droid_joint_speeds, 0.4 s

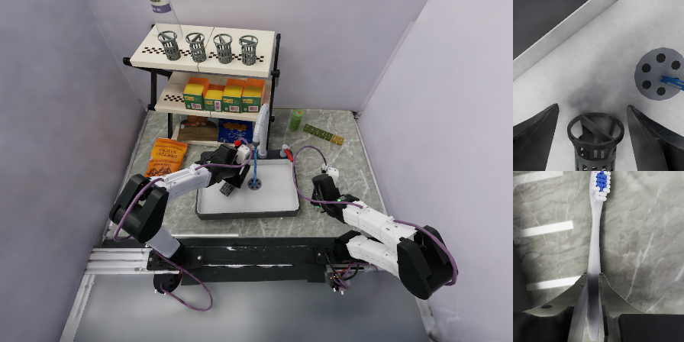R joints 25 61 20 -13 23 31, 232 -250 28, 67 -11 -73, -20 -98 -3, 13. L joints -35 93 53 -13 0 1, 318 93 59, 51 -35 -79, -57 -82 0, 74. Camera -131 33 864, 51 -3 -86, -3 -100 2

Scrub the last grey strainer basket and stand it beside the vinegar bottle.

[0.00, 0.02, 0.00, -0.01, -0.01, 0.00, 0.70, 0.00, 0.71, 1.06, -1.26, 0.00, -0.02, 0.14]
